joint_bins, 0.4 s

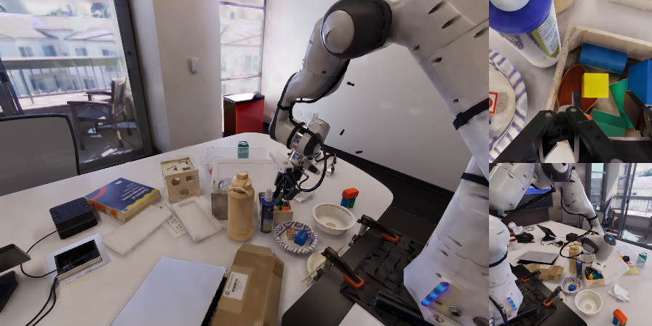R joints 5 45 -19 -119 77 143 35, 525 -91 78, 17 37 -91, 90 -43 -1, 47. Camera 50 533 655, 65 -60 -47, -67 -74 2

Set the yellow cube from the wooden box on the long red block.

126 135 133 132 134 132 125 137
